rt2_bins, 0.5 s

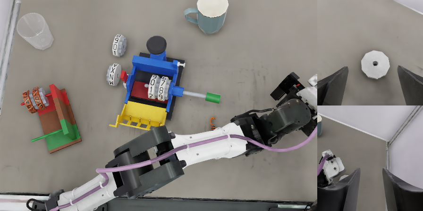R 216 -353 328, 99 9 -6, 11 -93 36, 39. L 297 -304 77, 62 -72 -31, -76 -64 -1, 86. Camera 14 6 891, 31 8 -95, 3 -100 -7

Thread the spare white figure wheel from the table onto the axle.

0 128 128 128 128 128 128 144 128 128 128 129 127 128 18
